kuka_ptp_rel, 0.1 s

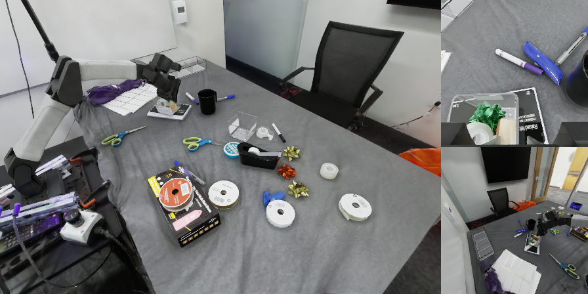R joints 11 143 124 -29 -19 -10, 589 159 90, 56 44 -70, 50 -85 -13, 34. Camera 273 -728 608, 40 62 -67, 81 -58 -5

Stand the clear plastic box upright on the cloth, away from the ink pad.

PTP_REL {A1 -0.03, A2 0.26, A3 0.57, A4 -0.41, A5 -0.16, A6 -0.32}
GRIP(0.0)
